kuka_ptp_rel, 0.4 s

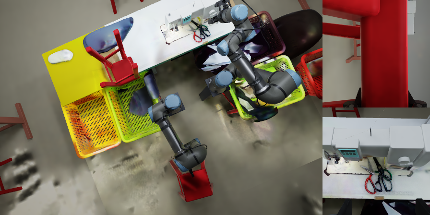R joints -73 -54 -112 -79 83 14, 368 -262 1147, 47 0 -88, 2 -100 1, 87. L joints 96 -175 -99 -87 -83 90, -673 297 439, -100 -1 -1, -1 0 100, 52. Camera -145 281 2401, 10 1 -100, -40 -91 -5

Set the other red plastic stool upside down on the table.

L: PTP_REL {A1 -0.10, A2 0.02, A3 0.00, A4 -0.01, A5 -0.29, A6 -0.06}
L: GRIP(11.7)
